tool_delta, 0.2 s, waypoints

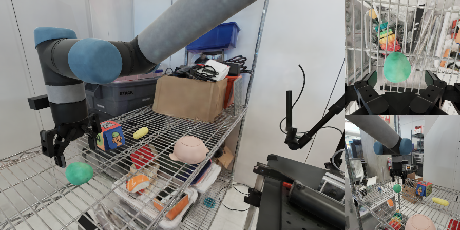R -238 277 391, 1 100 0, 44 0 90, 84. Camera 358, 2 36 93, 100 -4 0

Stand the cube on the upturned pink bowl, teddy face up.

R509517470500503517501
